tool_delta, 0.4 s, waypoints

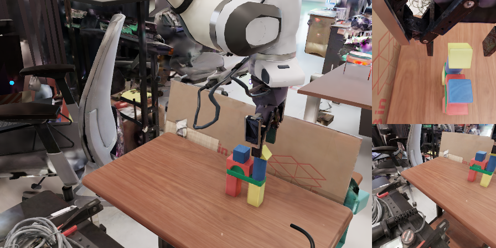R 171 390 643, 2 100 0, -59 1 -81, 68. Camera 546, 0 46 89, 100 0 0

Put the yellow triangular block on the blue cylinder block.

R498503432499499500500
